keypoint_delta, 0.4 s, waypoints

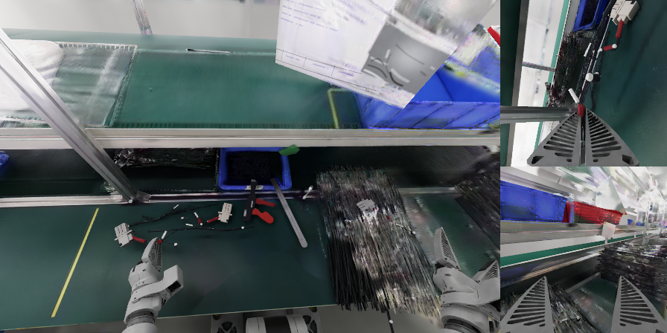R 641 537 135, 66 14 74, 75 0 -67, 119. L -285 710 179, -26 46 85, 32 87 -37, 4. Camera 830, 5 81 59, 100 -6 0

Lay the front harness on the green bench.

R500500500500500501499500500 L497554474500497503503504499
